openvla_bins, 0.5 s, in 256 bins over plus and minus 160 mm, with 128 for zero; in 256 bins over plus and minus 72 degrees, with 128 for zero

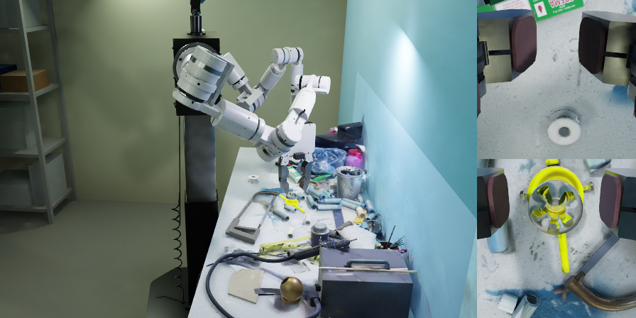R 234 124 1989, 0 94 34, -95 10 -29, 74. L 257 -38 2226, 0 94 34, -11 34 -93, 38. Base. Camera 884, 0 -94 -34

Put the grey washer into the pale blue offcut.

141 134 107 128 118 124 170 128 128 128 128 128 128 95 128 128 128
